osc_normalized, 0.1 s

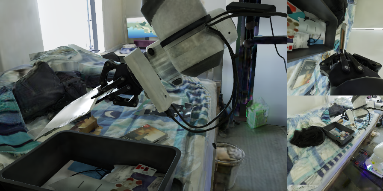R 546 -44 272, 82 19 -54, 52 13 84, 7. Camera 206 490 521, 35 -86 -36, -92 -38 0

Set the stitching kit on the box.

[0.014, 0.023, -0.001, 0.003, -0.006, -0.032, 1.00]
